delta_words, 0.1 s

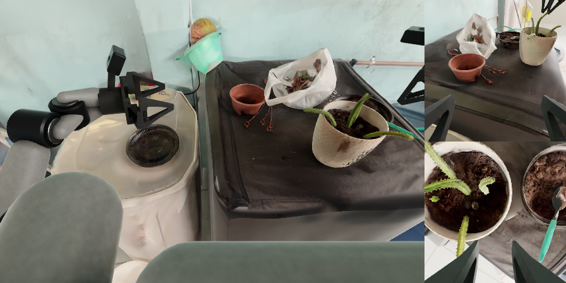R 431 266 396, -26 93 26, 74 2 67, 33. L -114 276 418, 92 14 36, 36 0 -93, 89. Base. Camera 472, 0 72 70, 100 1 0

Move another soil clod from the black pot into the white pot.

R right 32 up 29 away 2 tipaway 1 cw 1 tipright 1 open 27 L tipaway 0 close 1
